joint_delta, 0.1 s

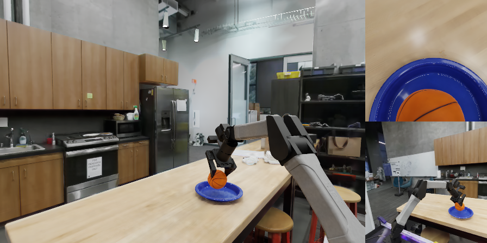R joints -33 133 121 -37 1 1, 483 -316 94, 53 -36 -77, -56 -83 -1, 66. Camera 84 473 406, 61 -79 -7, -79 -62 2

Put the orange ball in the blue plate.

R496505484527499491485
